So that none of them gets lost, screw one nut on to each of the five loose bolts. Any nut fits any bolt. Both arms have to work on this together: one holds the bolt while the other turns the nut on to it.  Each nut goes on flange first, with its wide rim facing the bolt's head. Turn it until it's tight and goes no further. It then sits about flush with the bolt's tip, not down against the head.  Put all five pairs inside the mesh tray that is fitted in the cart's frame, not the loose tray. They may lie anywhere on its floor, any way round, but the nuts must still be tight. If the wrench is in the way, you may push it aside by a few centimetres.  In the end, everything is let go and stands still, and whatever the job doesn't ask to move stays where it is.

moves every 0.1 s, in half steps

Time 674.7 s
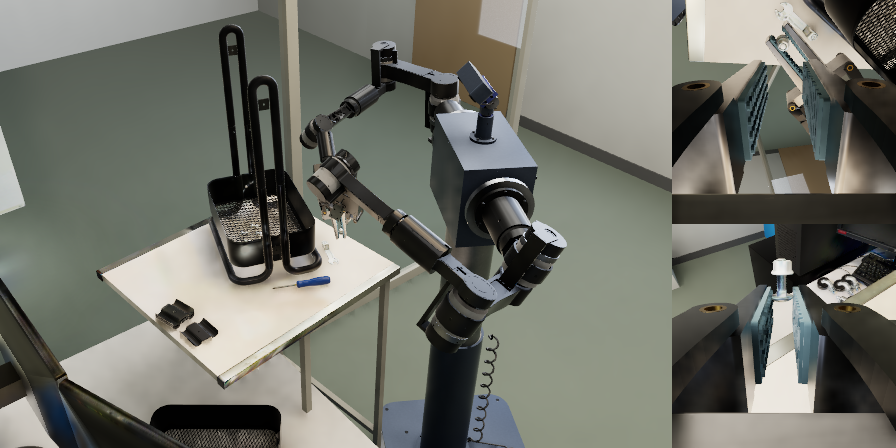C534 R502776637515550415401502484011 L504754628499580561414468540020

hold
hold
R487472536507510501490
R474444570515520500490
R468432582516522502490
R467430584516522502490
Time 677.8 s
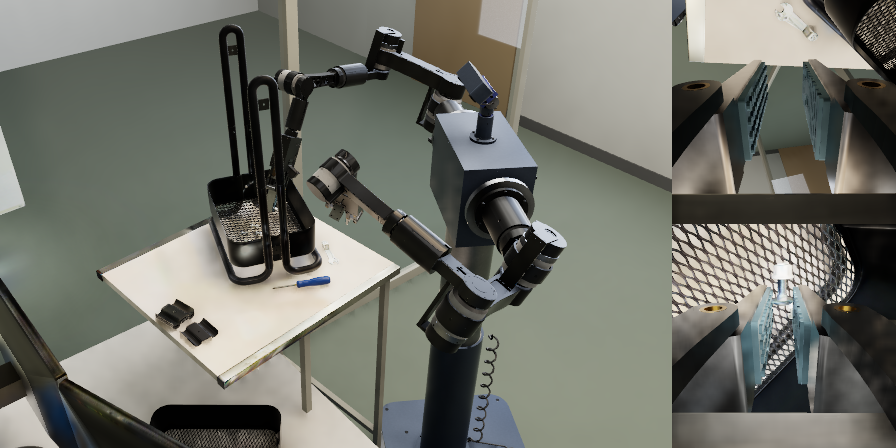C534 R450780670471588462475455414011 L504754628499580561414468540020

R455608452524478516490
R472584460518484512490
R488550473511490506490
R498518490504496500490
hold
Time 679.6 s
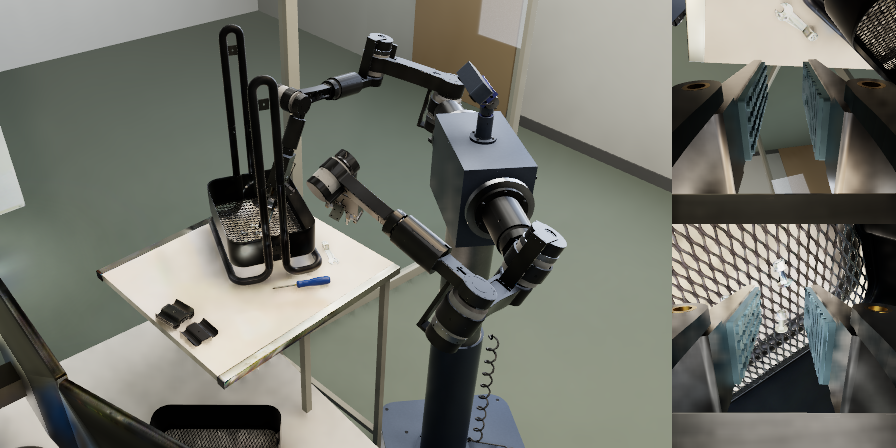C534 R447786664469590469488464407025 L504754628499580561414468540020

R524418531501500502540
R523422533498500501540
R524422531498500501530
R525420533500500500518
R525420533500500500510
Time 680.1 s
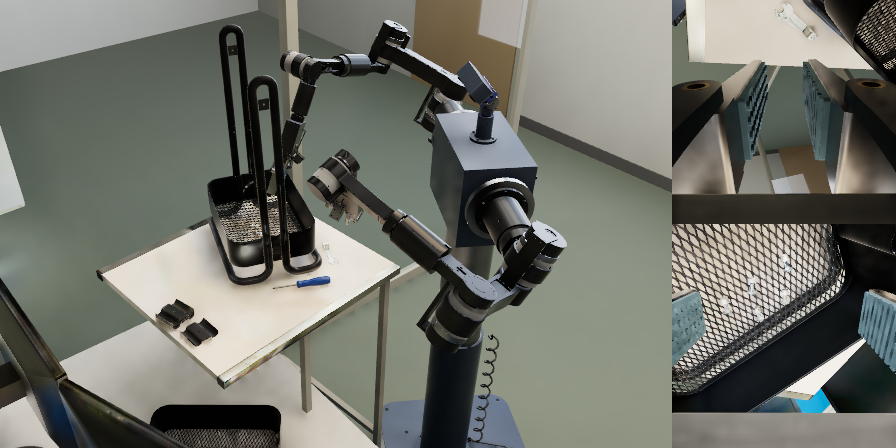C534 R455763673468590469488464407082 L504754628499580561414468540020

R514454518
R502488505
hold
hold
hold
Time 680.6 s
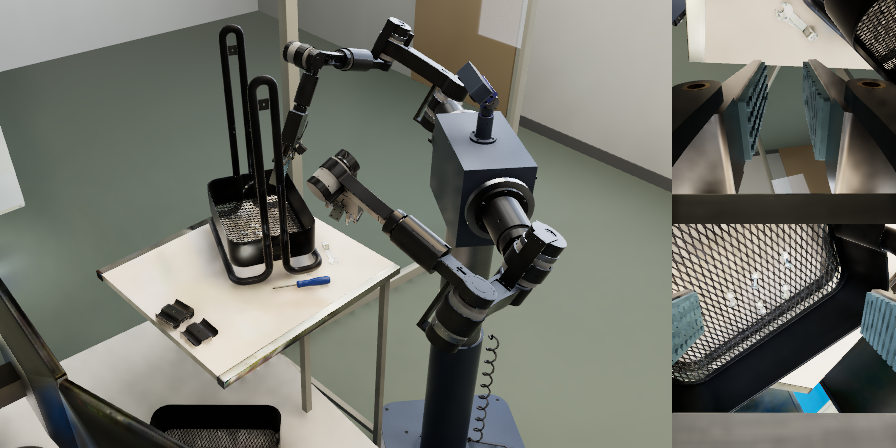C534 R456759675468590469488464408082 L504754628499580561414468540020

hold
hold
hold
hold
hold
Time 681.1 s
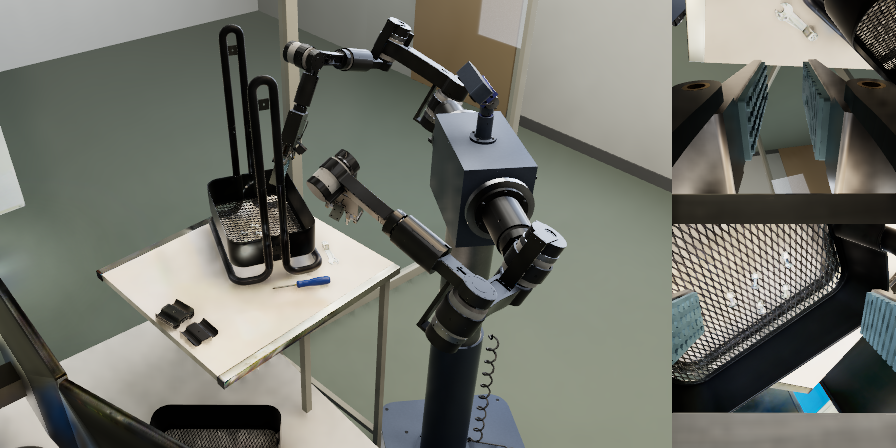C534 R456759675468590469488464408082 L504754628499580561414468540020

hold
hold
hold
hold
hold
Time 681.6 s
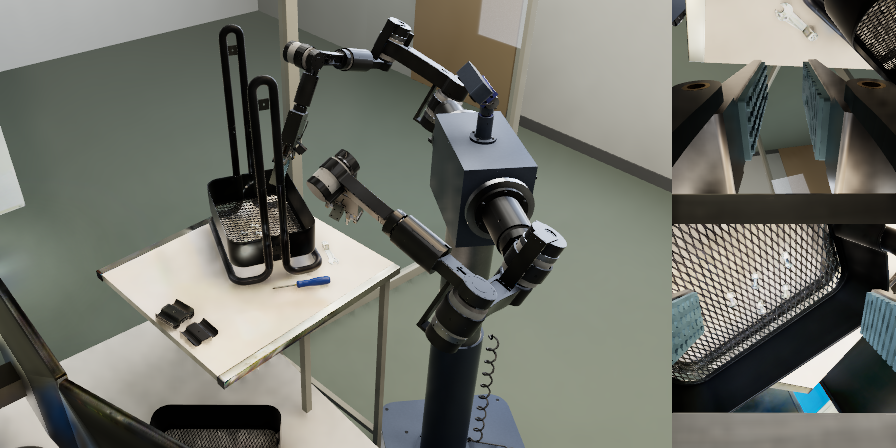C534 R456759675468590469488464408082 L504754628499580561414468540020

done
